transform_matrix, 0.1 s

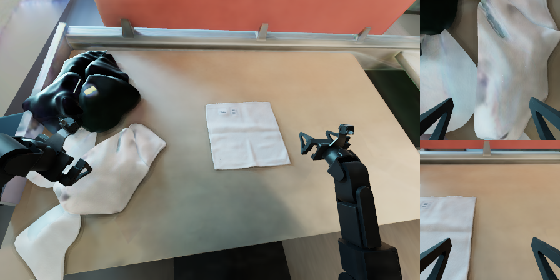R 442 -239 125, 92 -1 -38, -1 -100 1, 100. L 395 516 136, 26 -17 -95, -59 -80 -2, 93. Camera 181 219 648, 44 -14 -88, -11 -99 10
right matrix: 0.381 -0.005 0.925 0.442 0.006 -1.000 -0.008 -0.239 0.925 0.008 -0.381 0.125; gripper: 0.100
left matrix: 0.763 -0.594 0.256 0.395 -0.569 -0.804 -0.170 0.516 0.307 -0.016 -0.952 0.136; gripper: 0.093

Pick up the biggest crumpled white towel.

right gripper: 0.099
left matrix: 0.769 -0.586 0.254 0.406 -0.555 -0.810 -0.189 0.502 0.316 0.004 -0.949 0.104; gripper: 0.090
